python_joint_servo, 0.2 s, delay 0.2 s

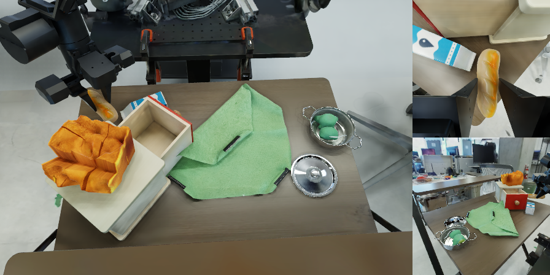R joints -28 128 94 -41 -14 -74, 441 -192 68, 33 10 -94, 71 -68 18, 26. Camera 776 36 563, -45 0 -89, 0 100 0
arm.servo_j([-0.497, 2.236, 1.639, -0.715, -0.246, -1.293])
arm.gripper.move(0.026)

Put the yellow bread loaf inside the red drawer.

arm.servo_j([-0.475, 2.177, 1.640, -0.768, -0.239, -1.270])
arm.gripper.move(0.016)
